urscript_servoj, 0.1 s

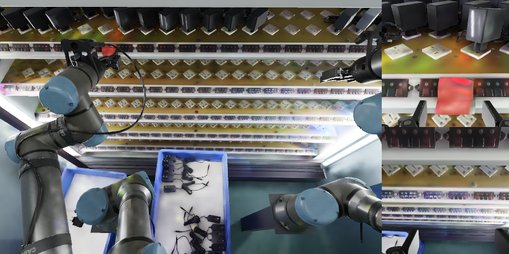R joints -73 -54 -110 -78 84 14, 375 -440 424, 49 2 -87, 2 -100 -1, 88. L joints -64 -51 -130 -27 67 12, 452 337 465, 91 -1 -40, -2 -100 -1, 66. Camera -98 39 956, 48 1 -88, 0 -100 -1
servoj([-1.2691, -0.9470, -1.9273, -1.3605, 1.4649, 0.2510]) # right
rq_move(0) # right
servoj([-1.1227, -0.8881, -2.2733, -0.4643, 1.1761, 0.2076]) # left
rq_move(62) # left

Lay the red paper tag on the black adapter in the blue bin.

servoj([-1.1398, -0.9063, -2.2783, -0.4305, 1.1928, 0.1870]) # left
